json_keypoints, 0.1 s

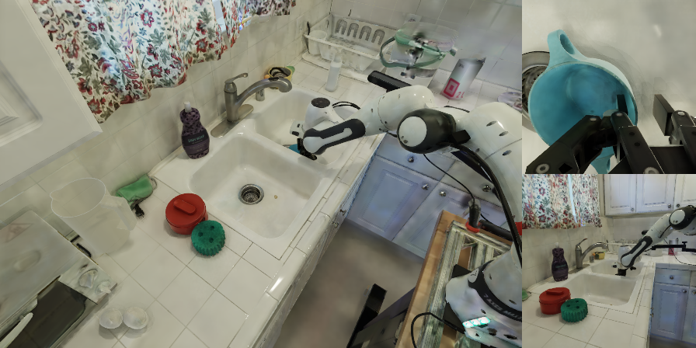R 666 -360 -155, 10 -5 -99, -84 53 -11, 32. Camera 344 476 766, 36 -54 -76, -83 -56 0
{"arm": {"points": [655.1, -353.2, -35.2, 688.5, -373.5, -151.7, 644.5, -345.7, -157.4]}}

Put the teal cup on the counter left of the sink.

{"arm": {"points": [659.3, -356.3, -36.2, 691.7, -376.1, -152.6, 650.2, -350.9, -158.2]}}
